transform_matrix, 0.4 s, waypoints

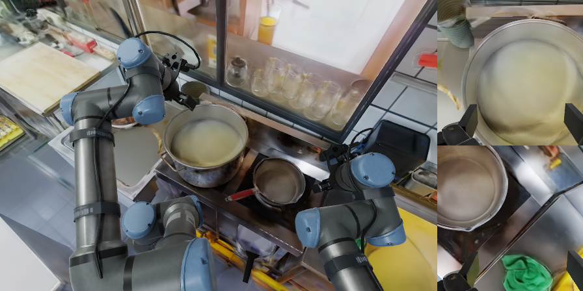R 424 -190 284, 38 7 -92, 71 -67 24, 87. L 369 371 414, 45 0 -89, 0 -100 0, 88. Camera -88 -62 1006, 50 31 -81, 53 -85 0
right matrix: 0.595 0.706 0.384 0.424 0.743 -0.665 0.070 -0.190 0.305 0.244 -0.921 0.284; gripper: 0.087
left matrix: 0.893 0.005 0.451 0.369 0.006 -1.000 -0.002 0.371 0.451 0.005 -0.893 0.414; gripper: 0.088

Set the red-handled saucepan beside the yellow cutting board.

right matrix: -0.030 0.947 0.320 0.371 0.997 0.008 0.070 -0.070 0.064 0.321 -0.945 0.152
